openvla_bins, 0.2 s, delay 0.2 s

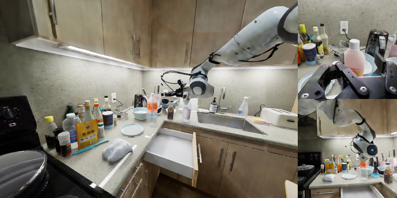R 125 -42 802, -82 2 57, 56 -18 81, 63. Camera 434, 3 -98 -21

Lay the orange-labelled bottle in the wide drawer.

128 128 128 128 127 128 184
